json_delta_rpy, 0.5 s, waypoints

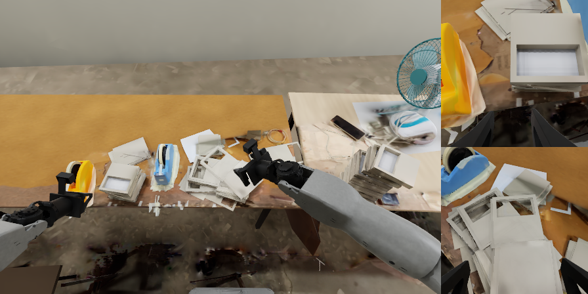R 544 -22 206, 56 53 -64, 69 -73 0, 86. L 443 541 154, 65 -10 -75, -16 -99 0, 35. Base. Head 0 56. Camera 159 61 887, 56 0 -83, 0 -100 0

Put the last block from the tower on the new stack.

{"done": true}
